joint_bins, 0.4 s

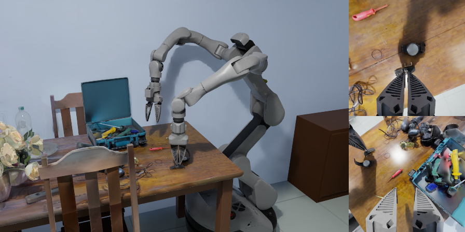R joints 70 -17 -137 -80 119 -50 9, 573 -69 162, 15 17 -98, 73 -68 -1, 60. L joints -56 45 139 -82 -21 1 -56, 536 296 43, -1 -1 -100, -91 42 0, 8. Camera 1073 1679 850, -33 -88 -34, -94 35 0

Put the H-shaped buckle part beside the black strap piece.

128 128 128 128 128 128 128 130 133 129 127 140 127 123 128 13
